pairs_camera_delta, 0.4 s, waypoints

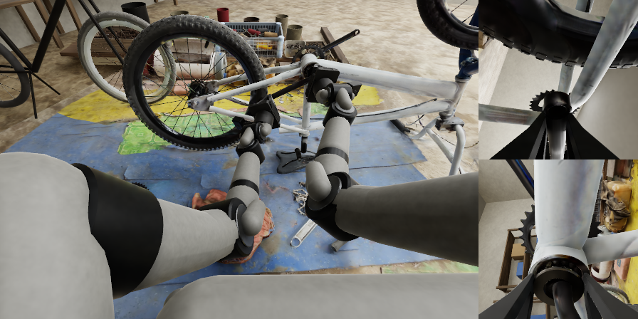R 239 -270 742, -1 -71 71, -9 71 70, 43. L 99 -197 772, 24 -78 57, -47 -61 -63, 16. Base. Camera 786, -1 -70 -72

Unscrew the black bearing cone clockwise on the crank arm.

R: position x=-1 y=-1 z=+0 rotation rx=+0.2 ry=+0.0 rz=-0.1 grip=+24 | L: position x=+0 y=+0 z=+0 rotation rx=+0.0 ry=-0.1 rz=+0.0 grip=-7 | base forward=+0 left=+0 turn_left=+0.0
